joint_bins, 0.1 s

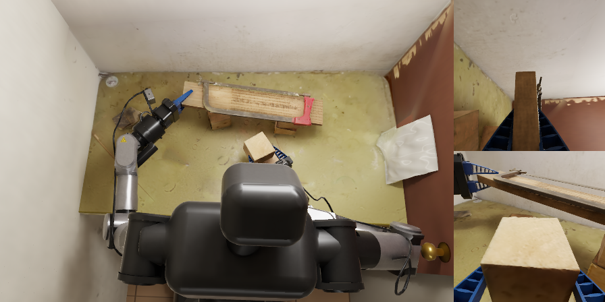R joints -7 -62 66 -132 70 42 9, 317 -73 151, 83 51 -21, 52 -85 0, 79. L joints -11 25 6 -86 -69 -44 -90, 509 180 193, 77 -64 -4, 0 -7 100, 21. Camera -27 28 1275, 30 1 -96, 4 -100 0

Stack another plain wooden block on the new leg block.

128 128 128 128 127 128 128 98 128 128 128 128 128 128 128 0
